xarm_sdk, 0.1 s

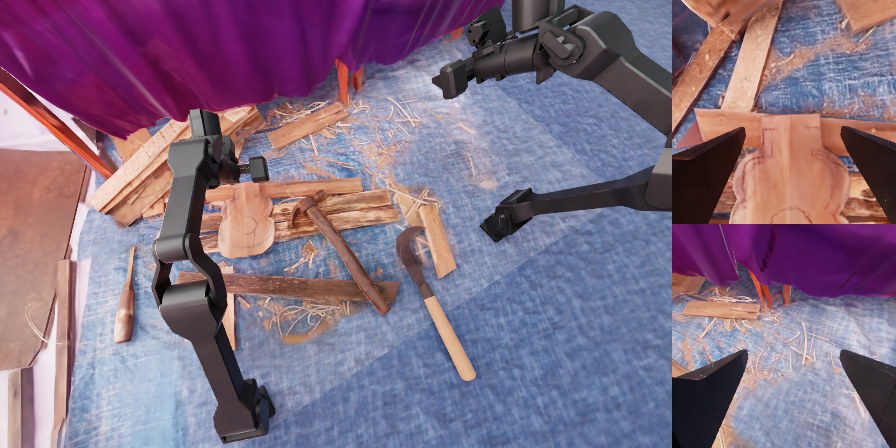R 350 -385 270, 76 -1 -65, 1 -100 2, 86. L 511 154 79, 36 -16 -92, -42 -91 0, 86. Camera 56 134 666, 30 -20 -93, -56 -83 0
right.set_servo_cartesian([349.9, -384.8, 270.3, 177.9, -49.1, 2.2])
right.set_gripper_position(850)
left.set_servo_cartesian([510.5, 154.5, 79.2, -179.8, -22.9, -24.7])
left.set_gripper_position(850)

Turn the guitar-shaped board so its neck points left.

right.set_servo_cartesian([349.9, -384.7, 270.3, 177.9, -49.1, 2.2])
left.set_servo_cartesian([510.5, 149.2, 73.1, -180.1, -22.5, -24.8])
